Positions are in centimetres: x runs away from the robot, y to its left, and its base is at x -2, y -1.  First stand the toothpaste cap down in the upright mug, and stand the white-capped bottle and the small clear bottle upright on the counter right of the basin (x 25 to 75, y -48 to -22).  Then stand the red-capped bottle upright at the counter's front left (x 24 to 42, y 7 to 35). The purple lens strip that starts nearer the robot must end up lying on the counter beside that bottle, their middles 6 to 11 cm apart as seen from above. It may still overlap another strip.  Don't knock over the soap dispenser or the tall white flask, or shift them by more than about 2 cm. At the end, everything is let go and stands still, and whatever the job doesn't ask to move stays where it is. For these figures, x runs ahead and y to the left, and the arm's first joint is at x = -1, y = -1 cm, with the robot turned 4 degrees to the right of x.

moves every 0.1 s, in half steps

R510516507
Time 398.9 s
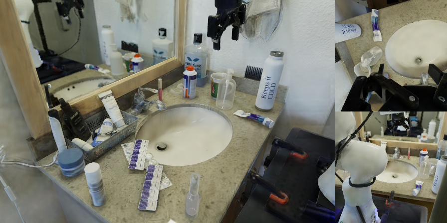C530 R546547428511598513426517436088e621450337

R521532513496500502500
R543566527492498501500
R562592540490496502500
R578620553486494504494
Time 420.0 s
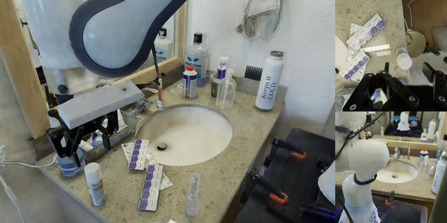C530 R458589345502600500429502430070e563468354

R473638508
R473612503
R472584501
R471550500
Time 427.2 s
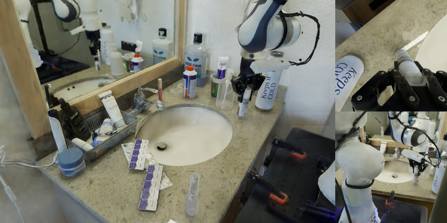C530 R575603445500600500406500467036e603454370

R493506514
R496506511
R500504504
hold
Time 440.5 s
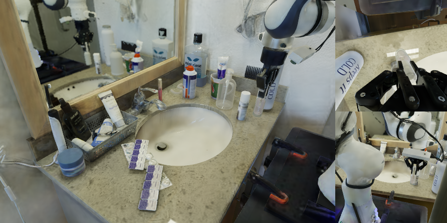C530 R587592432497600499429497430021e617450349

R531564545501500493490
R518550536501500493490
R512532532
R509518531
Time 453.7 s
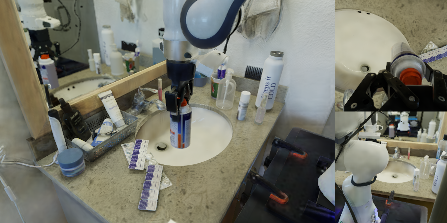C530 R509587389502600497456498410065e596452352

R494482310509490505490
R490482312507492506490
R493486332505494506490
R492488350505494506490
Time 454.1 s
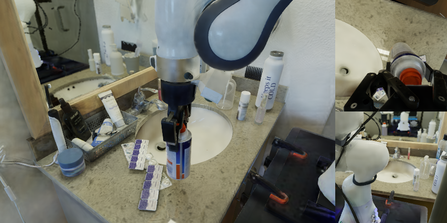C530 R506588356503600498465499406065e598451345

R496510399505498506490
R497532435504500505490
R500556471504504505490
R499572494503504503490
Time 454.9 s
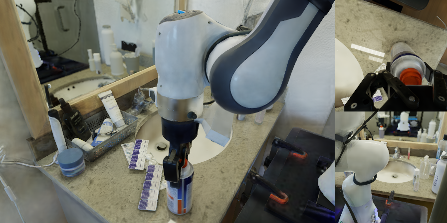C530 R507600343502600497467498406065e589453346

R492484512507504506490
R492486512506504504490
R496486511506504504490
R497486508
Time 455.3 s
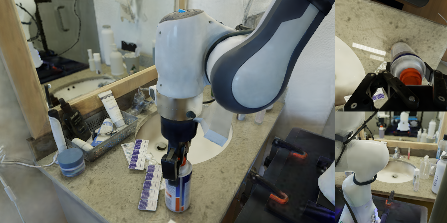C530 R506600344501600499466499406065e589453347

R499488503
R502490499
R504496498
R507500497
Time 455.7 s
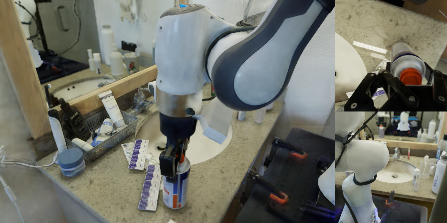C530 R505598345499600500465500406065e591453346

R508502499
R509504500
R507502501
R504502500
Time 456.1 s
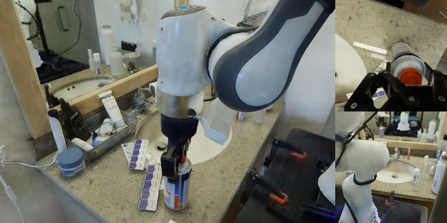C530 R506598344500600500465500406065e591453346

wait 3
R500504500
R500508500
R500512500
R500516500
R497516499
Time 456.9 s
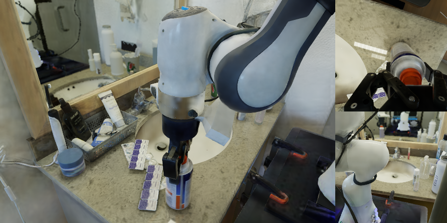C530 R506599345500600501465501406065e591453346

R495514498
R492512497498500501523
R492512497498500501523
R492510497498500501523
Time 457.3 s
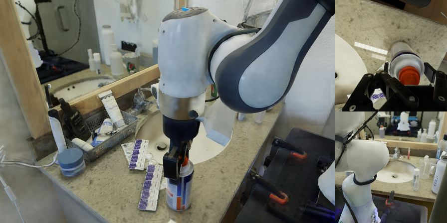C530 R507599345501600501465501406072e591453346

R492510497498500501516
R494494496498500501506
R495476498
R497438497
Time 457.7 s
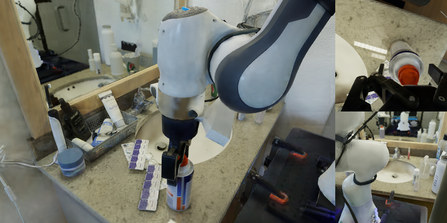C530 R506598345499600501465501406088e592452345

R498402496
R505364496
R511340495
R515342493
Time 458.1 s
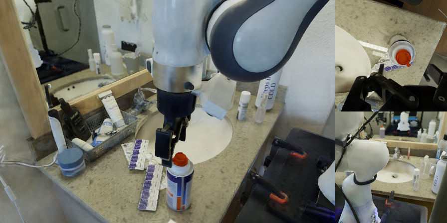C530 R503582345499600502464501407088e602450341

R518356492497496497500
R520402491497496497500
R517446490494496496500
R517478490493494494500
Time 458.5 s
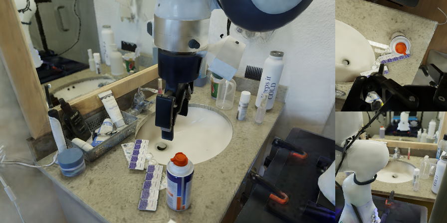C530 R504568346497600503463502407088e613450337

R515494489492494493500
R513498490493494494500
R512498488493496494500
R509496490494496496500
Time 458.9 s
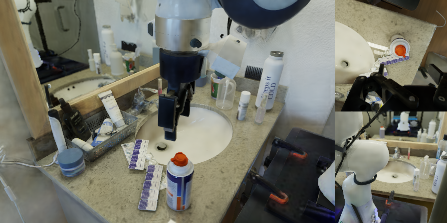C530 R505568345499600501465501406088e613450337

R504494494
R501494497
R500496500
hold
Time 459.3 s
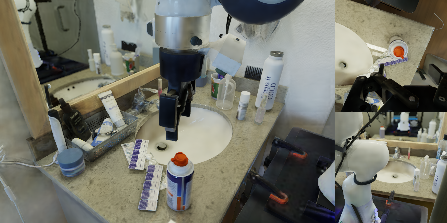C530 R506567344500600500466500406088e613450337

hold
hold
hold
hold
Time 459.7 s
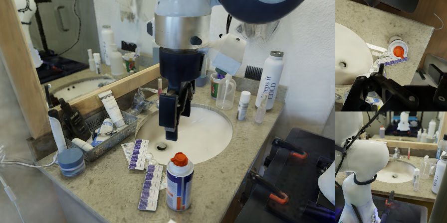C530 R506567344500600500466500406088e613450337

hold
hold
hold
hold
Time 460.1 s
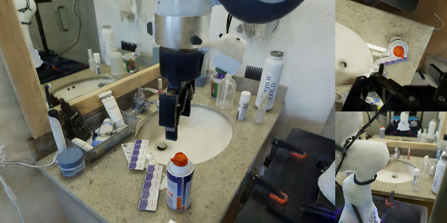C530 R505567344500600500466500406088e613450337

hold
hold
hold
hold
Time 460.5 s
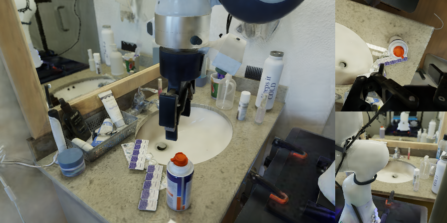C530 R505567344500600500466500406088e613450337

done
